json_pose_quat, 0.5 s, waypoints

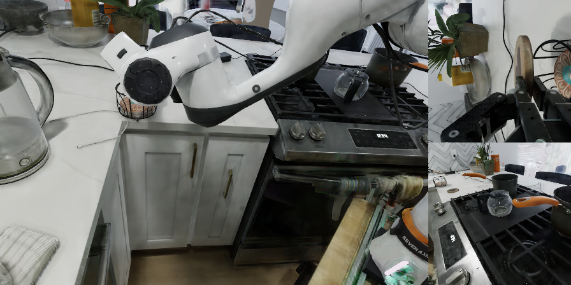R 758 243 153, 76 -52 -38, -31 22 -93, 10. Camera 209 635 461, 45 -64 -62, -74 -66 14
{"arm": {"position": [0.758, 0.243, 0.153], "rotation": [0.262, -0.384, 0.735, -0.493], "gripper": 0.010}}

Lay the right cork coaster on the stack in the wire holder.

{"arm": {"position": [0.764, 0.264, 0.146], "rotation": [0.253, -0.395, 0.746, -0.472], "gripper": 0.000}}
